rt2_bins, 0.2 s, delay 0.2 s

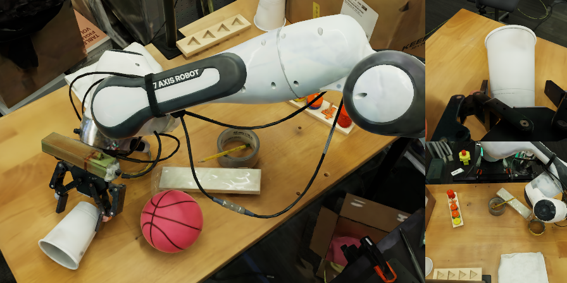R 554 403 37, -36 62 -70, 86 50 0, 83. Camera 95 401 876, 46 -32 -83, -57 -82 0

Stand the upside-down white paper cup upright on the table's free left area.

0 127 131 134 104 115 128 0
